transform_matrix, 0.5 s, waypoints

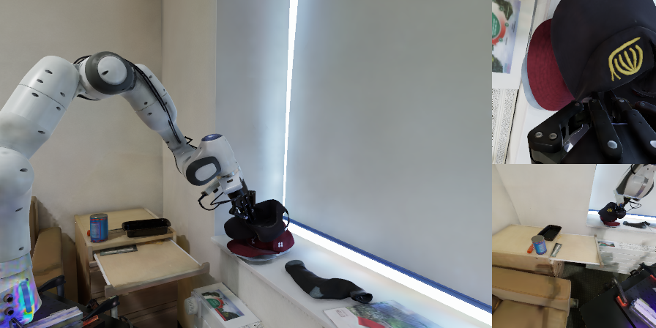R 665 -308 189, 45 -20 -87, 84 -22 49, 12. Camera -392 -827 531, 88 45 -12, 46 -89 3
matrix: 0.287 0.844 0.453 0.665 0.955 -0.217 -0.200 -0.308 -0.070 0.491 -0.869 0.189; gripper: 0.012

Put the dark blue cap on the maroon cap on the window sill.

matrix: 0.290 0.835 0.468 0.669 0.954 -0.211 -0.214 -0.313 -0.080 0.509 -0.857 0.178; gripper: 0.000
